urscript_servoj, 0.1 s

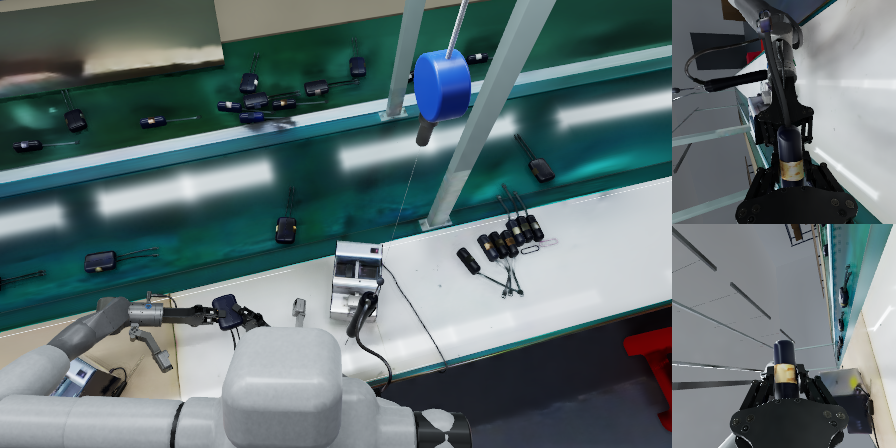R joints -3 8 -55 -83 103 13 27, 295 202 142, 49 84 22, -11 32 -94, 28. L joints -21 91 62 -99 65 -49 46, 274 235 156, 12 -93 -34, -11 33 -94, 28. Camera -35 -43 1296, 46 0 -89, 4 -100 2
servoj([-0.0484, 0.1357, -0.9595, -1.4463, 1.8063, 0.2220, 0.4676]) # right
rq_move(158) # right
servoj([-0.3660, 1.5861, 1.0838, -1.7306, 1.1382, -0.8564, 0.7980]) # left
rq_move(158) # left

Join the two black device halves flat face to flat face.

servoj([-0.0532, 0.1329, -0.9638, -1.4547, 1.8031, 0.2162, 0.4619]) # right
rq_move(214) # right
servoj([-0.3656, 1.5875, 1.0842, -1.7376, 1.1326, -0.8529, 0.7907]) # left
rq_move(95) # left
